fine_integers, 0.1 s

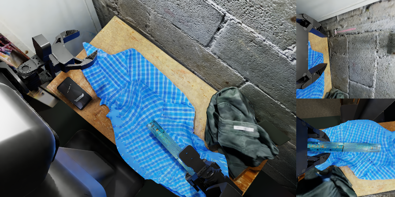R 263 -325 77, 2 16 -99, 99 -11 0, 45. L 371 231 206, 95 -13 -27, -14 -99 0, 94. Camera 191 -170 947, 19 16 -97, 63 -77 0
26332,-32548,7674,-22572,-20167,-1872,4484,37060,23114,20635,24385,-1731,18400,9440

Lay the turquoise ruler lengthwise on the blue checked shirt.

24761,-36309,6574,-24697,-17771,-1944,3050,37060,23114,20635,24385,-1731,18401,9440
